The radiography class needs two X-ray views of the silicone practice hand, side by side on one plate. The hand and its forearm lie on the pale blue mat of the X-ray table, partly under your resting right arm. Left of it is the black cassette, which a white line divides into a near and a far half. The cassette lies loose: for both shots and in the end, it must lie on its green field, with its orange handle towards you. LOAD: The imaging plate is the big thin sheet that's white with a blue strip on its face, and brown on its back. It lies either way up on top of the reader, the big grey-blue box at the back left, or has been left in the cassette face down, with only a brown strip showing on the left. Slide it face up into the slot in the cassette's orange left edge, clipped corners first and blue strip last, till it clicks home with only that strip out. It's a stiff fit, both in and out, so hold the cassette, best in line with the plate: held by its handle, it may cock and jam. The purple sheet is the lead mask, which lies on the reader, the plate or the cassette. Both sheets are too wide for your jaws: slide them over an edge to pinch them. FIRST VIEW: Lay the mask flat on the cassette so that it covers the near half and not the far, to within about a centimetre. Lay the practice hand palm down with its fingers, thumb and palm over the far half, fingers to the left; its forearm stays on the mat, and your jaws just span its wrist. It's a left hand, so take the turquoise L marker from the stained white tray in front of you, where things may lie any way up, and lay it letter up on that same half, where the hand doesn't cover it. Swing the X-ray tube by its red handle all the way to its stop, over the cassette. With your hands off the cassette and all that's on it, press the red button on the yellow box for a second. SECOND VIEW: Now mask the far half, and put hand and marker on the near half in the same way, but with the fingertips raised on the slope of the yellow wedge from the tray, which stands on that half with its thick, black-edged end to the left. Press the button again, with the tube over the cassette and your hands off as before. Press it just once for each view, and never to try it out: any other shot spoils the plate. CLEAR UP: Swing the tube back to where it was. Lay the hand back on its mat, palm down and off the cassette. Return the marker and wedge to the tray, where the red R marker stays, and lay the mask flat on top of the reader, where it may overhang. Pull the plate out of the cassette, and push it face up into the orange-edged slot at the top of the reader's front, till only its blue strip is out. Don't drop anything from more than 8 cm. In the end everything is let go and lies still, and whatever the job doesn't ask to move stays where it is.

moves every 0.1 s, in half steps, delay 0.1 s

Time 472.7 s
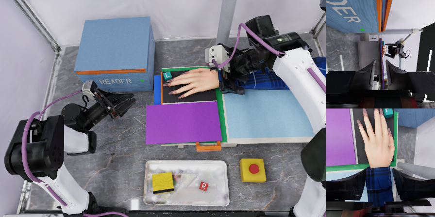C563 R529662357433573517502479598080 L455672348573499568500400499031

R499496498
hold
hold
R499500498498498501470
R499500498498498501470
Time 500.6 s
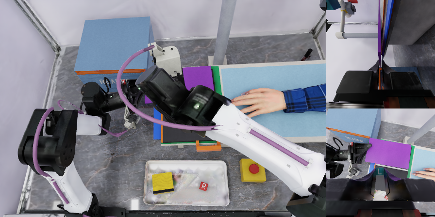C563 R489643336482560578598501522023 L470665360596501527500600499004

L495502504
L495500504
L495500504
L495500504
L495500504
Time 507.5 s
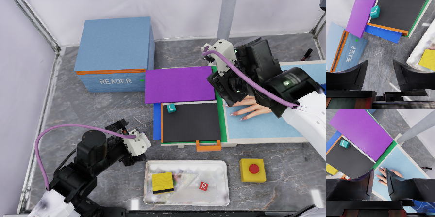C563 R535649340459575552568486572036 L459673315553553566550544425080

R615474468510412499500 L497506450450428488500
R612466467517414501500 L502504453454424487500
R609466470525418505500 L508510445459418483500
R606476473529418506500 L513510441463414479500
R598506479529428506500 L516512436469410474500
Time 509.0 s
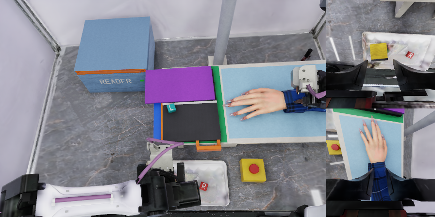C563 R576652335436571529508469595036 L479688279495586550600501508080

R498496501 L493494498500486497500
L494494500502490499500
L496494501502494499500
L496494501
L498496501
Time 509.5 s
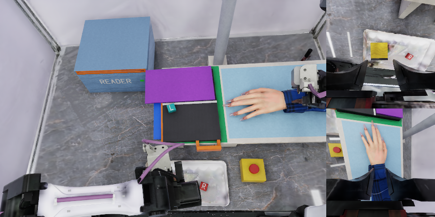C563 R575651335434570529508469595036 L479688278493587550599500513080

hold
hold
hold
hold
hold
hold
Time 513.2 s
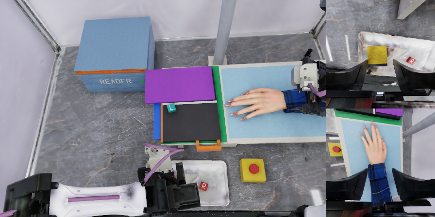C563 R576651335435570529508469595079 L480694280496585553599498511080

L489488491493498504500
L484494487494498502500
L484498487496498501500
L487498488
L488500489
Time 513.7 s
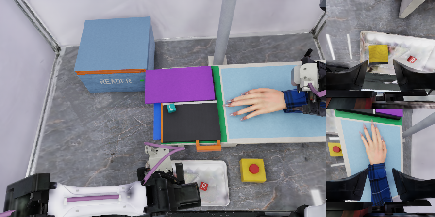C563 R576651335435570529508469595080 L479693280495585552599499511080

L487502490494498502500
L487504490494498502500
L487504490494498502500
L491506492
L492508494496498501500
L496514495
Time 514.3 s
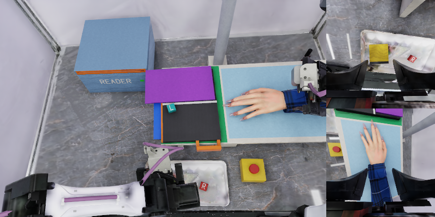C563 R576651335435570529508469595080 L479693279495586551599499511080

L499520498499498498500
L502518499
L506518500
L508520501
L508518501
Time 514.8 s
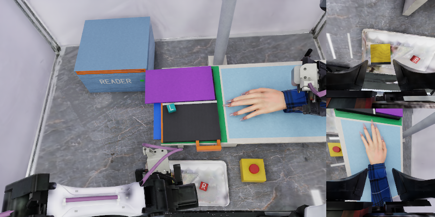C563 R576651335435570529508469595080 L478695279494586551599500511080

L504522502
L503524500498498501500
L501526502
L502522499
L503516500
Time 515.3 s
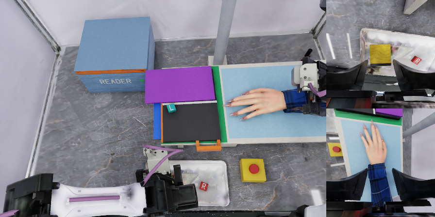C563 R576651335435570529508469595080 L478697279494586551599500511080

L504512499
L503510500
L502510499
L502510499
L500508500
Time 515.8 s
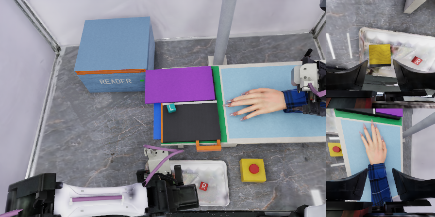C563 R576651335435570529508469595080 L478698278494586551599500511080

L500504500
hold
hold
hold
L500500500500500500476
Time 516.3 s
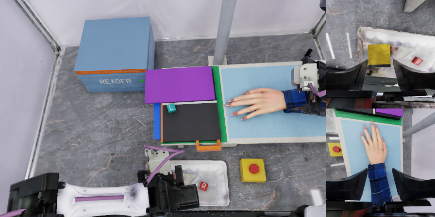C563 R576651335435570529508469595080 L478699278494586550599500512080

L500500500500500500476
L500500500500500500482
L500498500500500500490
L500498500500500500490
L498500501500500500490
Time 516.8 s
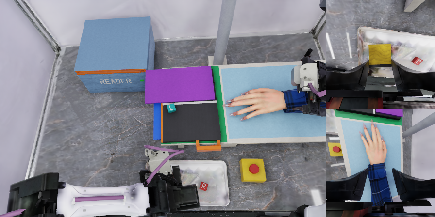C563 R576651335435570529508469595080 L478699278494586550599500512067

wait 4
L497454500498504501490
L496408501500506503490
L502372506497522503490
L513352512499536498490
L507362515498548501490
L498380513498556507490
L499392511499562508490
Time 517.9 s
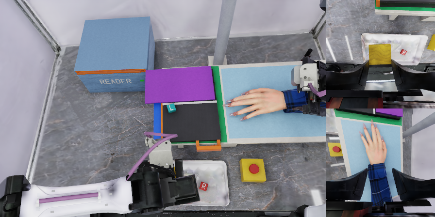C563 R576651335435570529508469595080 L481677280504587549600497496067

L505396512500564506490
L510400515498566501490
L513404518500566500490
L512412524500566500490
L515420527502568499490
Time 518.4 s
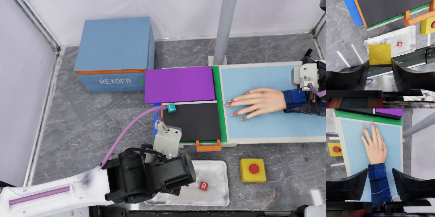C563 R576651335435570529508469595080 L481662284517589543593500464067

L516430534503568497490
L518438540502570496490
L522446547505570496490
L527452553506572495490
L531462560506572495490
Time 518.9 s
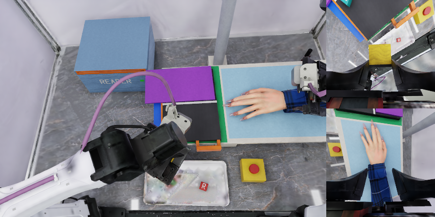C563 R576651335435570529508469595080 L481655292527590533577500436067

L533468564506574492490
L536470569508574488490
L537470571511574485490
L540470571513574481490
L543470571514574480490
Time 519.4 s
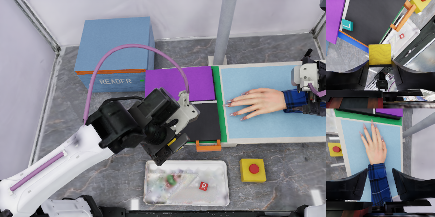C563 R576651335435570529508469595080 L481655304534592520551499414067

L543474569513574478490
L543476569513574478490
L542486561513574478490
L540492556511572480490
L534488537510556481490
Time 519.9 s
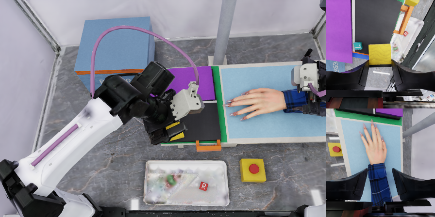C563 R576651335435570529508469595080 L484657317543590507519498402067

L532494522508540482490
L529496512508526482490
L526500509508518482490
L523502509505512485490
L519496507505508488490
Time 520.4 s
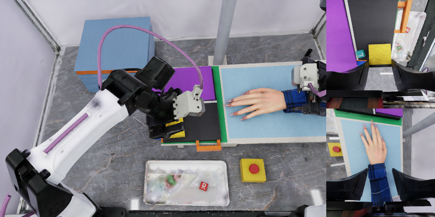C563 R576651335435570529508469595080 L486661319544590501505498400067

L521484509507508486490
L521484509507506486490
L521490509507506486490
L521496509507506486490
L519494507507506486490
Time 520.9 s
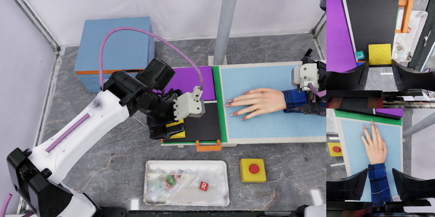C563 R576651335435570529508469595080 L487662319545589502505500400067

L517500504504506489490
L514502501502506490490
L513506500501506492490
L510506499501506492490
L509504498501506492490
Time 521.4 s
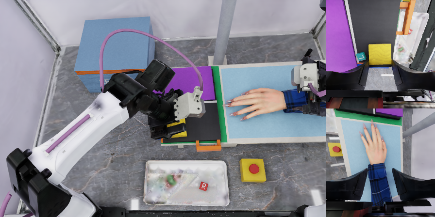C563 R576651335435570529508469595080 L487662320547588503505501400067

L509504498499506493490
L509504498499506493490
L510504499499506496490
L510504499499506496490
L510504499499506496490
L509504498499506496490
R500518500504494499500 L509504498499506496514
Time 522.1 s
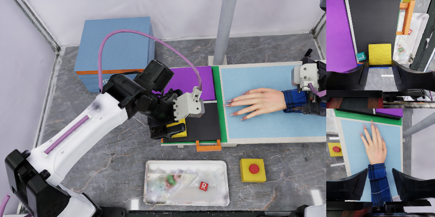C563 R576651335435570529508469595080 L487662320548588503505501400067

R499534498506486498500 L509504498499506496514
R500552503504486499500 L509504498499506496512
R500558513506488498500 L513496502500506494500
R502560517504492499500 L507472496499504496500
R500562518503494500500 L501450492496504498500
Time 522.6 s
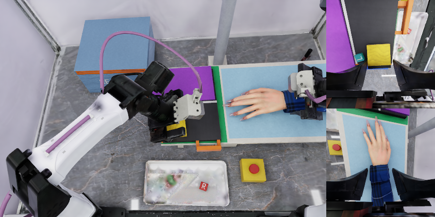C563 R575659334434571525504470595080 L487664319548588500502499400079

R502546514 L499426493
R500528513 L499410496
R501512510 L472420501500494497500
R500506506 L443434504499488496500
R500508503 L434456504497488497500
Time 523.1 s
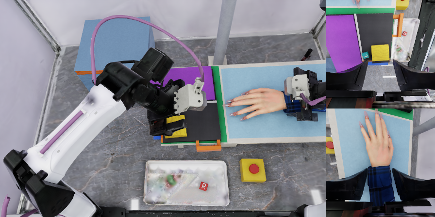C563 R576663336434571524503470595080 L487653321550586501503499400079

R498508501 L423462505502486493500
R498506501 L420464502506486489500
R498504501 L410470503507484486500
L431478499505488490500
L435488501505490490500
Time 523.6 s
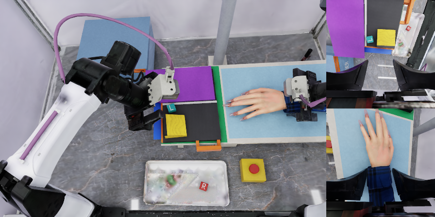C563 R576664336434571524502469595080 L470650325553584508516499401079

L436498499503490492500
L419506504502486490500
L434494506506488492500
L440492507509490489500
L443494504511492488500
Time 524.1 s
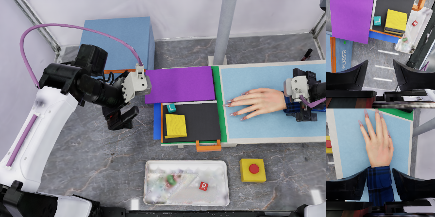C563 R575664336433570524502469595080 L457653327555583512525498403079

L434498506509488489500
L440494507509488489500
L456490507511492491500
L467492502509496492500
L470492499508496493500
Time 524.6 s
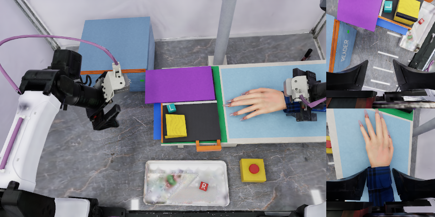C563 R575664336433570524502469595080 L445655329557580519534498406079

L476490497508496493500
L480488496506496495500
L485488495506496495500
L486488496506496495500
L485490495505496496500
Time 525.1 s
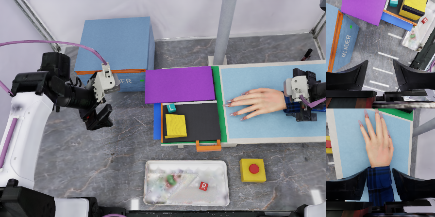C563 R575664336433570524502469595080 L440656330558578521537498407079

L485488495506496498500
L492488494506498498500
L498488494
L502486493
L502484493
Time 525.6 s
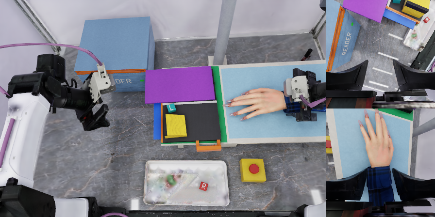C563 R575664336433570524502469595080 L438657330558578523538499407079

L502484493
L502484493
L502486493
L500490494
L500496494
hold
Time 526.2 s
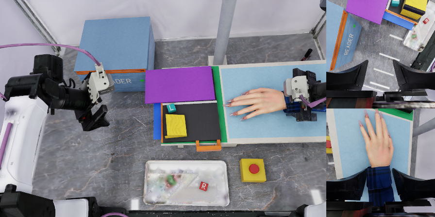C563 R575664336433570524502469595080 L438654330559577525538501407079

hold
hold
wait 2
R500500500500500500470
R500500500500500500470
R500500500500500500477
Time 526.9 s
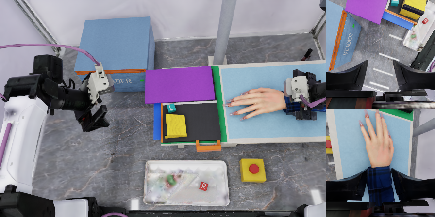C563 R575664336433570524502469595064 L438654329559577525538500407079

R500498500500500500486
R500498500500500500486
R500498500500500500486
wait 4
R499480496497502500490
R498460491496502501490
R498440491
R498424491
R495416497
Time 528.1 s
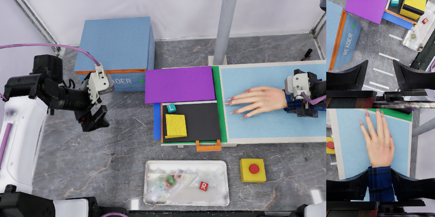C563 R575660336433570523503471596064 L438654329559577525538500407079

R493414501503502497490
R463438497
R431458491506500498490
R429474487506498498490
R418472478508500501490
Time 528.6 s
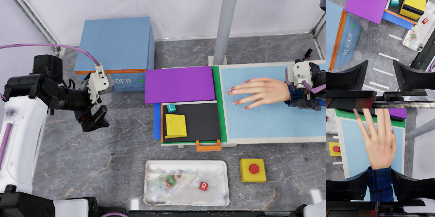C563 R569654336434572521501473596064 L438654329559577525538500407079

R418468478510502502490
R429472482510502502490
R421472481508502503490
R422472486510504502490
R433474489510504502490
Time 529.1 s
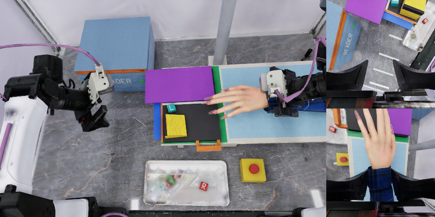C563 R555654332433572519498473596064 L438654329559577525538500407079

R426472487510504502490
R431472491513504502490
R433474492513506502490
R440472491513504502490
R452468496514504504490
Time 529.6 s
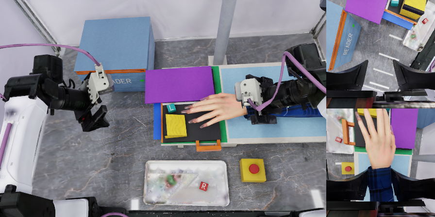C563 R540655327433572515495475597064 L438654329559577525538500407079

R463470500514504504490
R470470502515502503490
R474470501515502503490
R476468502514502504490
R477468501515502503490
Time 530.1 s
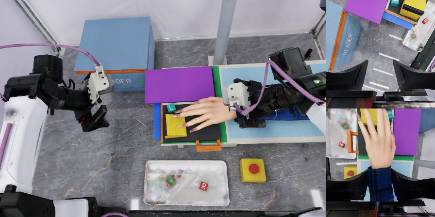C563 R535655325433573514494476597064 L438654329559577525538500407079

R479466503515502505490
R477466501517500504490
R481466503517500504490
R487466506517502504490
R491466508517502504490
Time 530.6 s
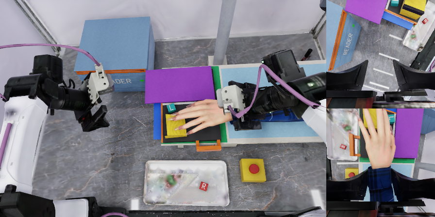C563 R532656324433573513493476597064 L438654329559577525538500407079

R494464511516502507490
R494464511515502505490
R492464509515502505490
R494466508515502505490
R495472510514502504490
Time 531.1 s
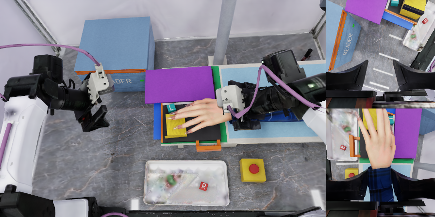C563 R532654324432572516495474596064 L438654329559577525538500407079

R498482510510500502490
R498496510506500500490
R499504508
R499504508
R499504508
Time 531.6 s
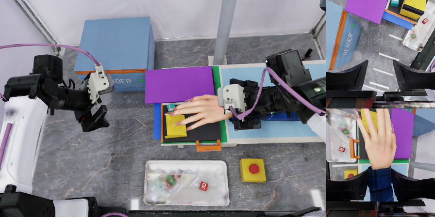C563 R532651324431570519496471596064 L438654329559577525538500407079

R500504506
R500504506
R500504506
R500504506
R500506503
R500504503
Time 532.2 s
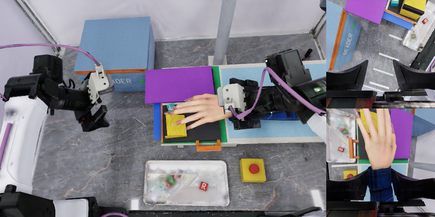C563 R531651325431570519496470595064 L438654329559577525538500407079

R500504503
hold
hold
hold
hold
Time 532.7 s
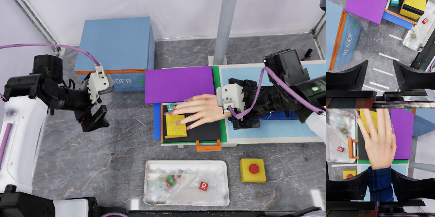C563 R531651325431570519496470595064 L438654329559577525538500407079

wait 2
R501512502503500500490
R501524504
R500528506
R501528502
R503524497
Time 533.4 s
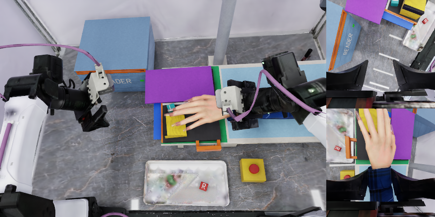C563 R531654326431570520494468595064 L438654329559577525538500407079

R503524495
R505522493
R506520489
R507520486494502500490
R507522484493502498490
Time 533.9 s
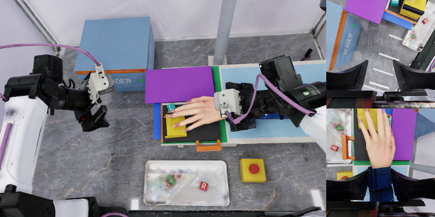C563 R530658327431570520494467594064 L438654329559577525538500407079

R507516484493504498490
R507512484492504499490
R508508485492504499490
R510508484492504499490
R507508484492504499490
